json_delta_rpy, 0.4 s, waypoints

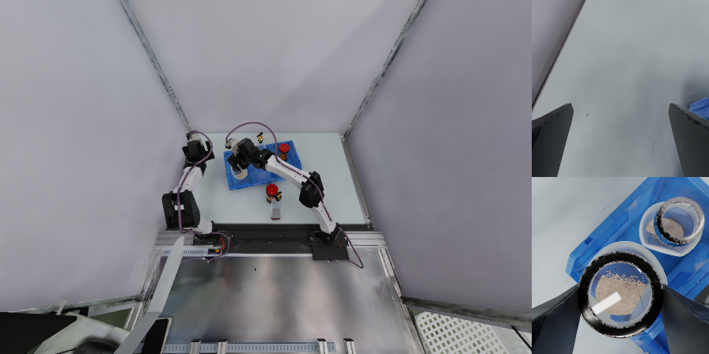R 352 178 203, 42 67 -62, 85 -53 0, 69. L 427 396 193, 83 31 -46, 35 -94 -1, 87. Camera -196 20 977, 52 1 -86, 1 -100 0

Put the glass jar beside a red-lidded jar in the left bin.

{"right": {"position": {"x": 22.8, "y": 9.9, "z": -48.0}, "rotation": {"roll": 4.1, "pitch": -3.0, "yaw": 2.2}, "grip": 0.32}, "left": {"position": {"x": 0.2, "y": -0.1, "z": 0.2}, "grip": 1.00}}
